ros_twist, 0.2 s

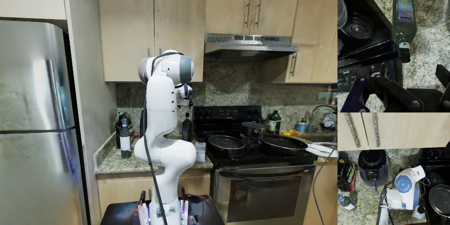R 617 -229 359, 55 -33 -77, 51 86 0, 88. Camera -510 38 540, 98 -11 -18, -11 -99 0

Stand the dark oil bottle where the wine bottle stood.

finished: true
